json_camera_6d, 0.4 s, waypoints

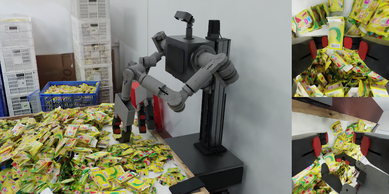R 5 198 1814, 8 96 -28, 39 -29 -87, 106. L -152 256 1782, -14 83 54, 41 54 -73, 29. Camera 883, 0 -94 -34
{"right": {"position": [0.005, 0.198, 1.814], "rotation": [0.917, 0.036, 0.396, 0.389, -0.289, -0.874], "gripper": 0.106}, "left": {"position": [-0.152, 0.256, 1.782], "rotation": [0.901, -0.123, 0.416, 0.412, 0.543, -0.732], "gripper": 0.029}}

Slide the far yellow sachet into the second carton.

{"right": {"position": [-0.002, 0.201, 1.816], "rotation": [0.893, 0.117, 0.435, 0.448, -0.325, -0.833], "gripper": 0.106}, "left": {"position": [-0.153, 0.257, 1.785], "rotation": [0.925, -0.107, 0.365, 0.360, 0.555, -0.750], "gripper": 0.019}}
